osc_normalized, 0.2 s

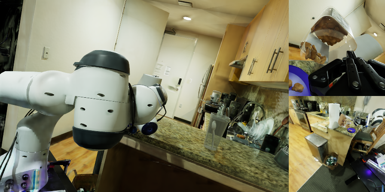R 526 115 145, 48 87 12, 51 -39 77, 3. Camera -205 -668 351, 70 69 -16, 71 -66 26

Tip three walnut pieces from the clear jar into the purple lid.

[-0.001, -0.001, -0.002, 0.000, 0.000, 0.000, 1.00]
